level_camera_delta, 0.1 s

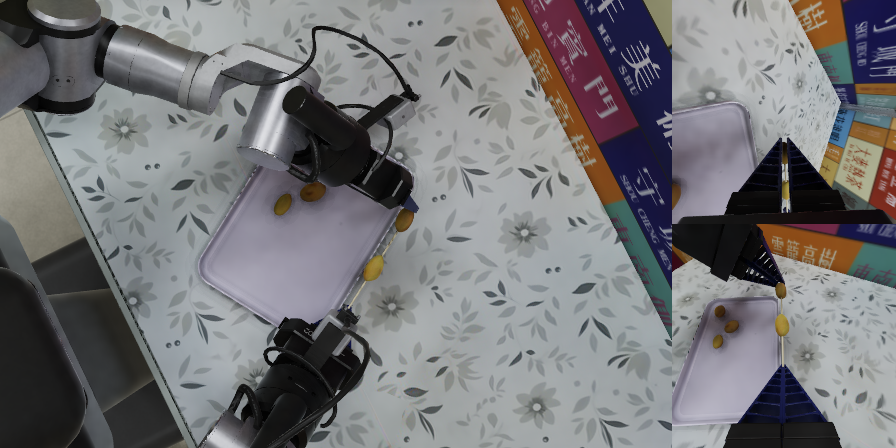R 22 1211 -64, 41 67 62, 83 0 -55, 2. L 112 1209 83, 64 71 -31, 59 -70 -39, 9. Camera 1307, 1 100 5, 100 -1 0

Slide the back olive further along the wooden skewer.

R504491508503500498498 L492503482497503502499
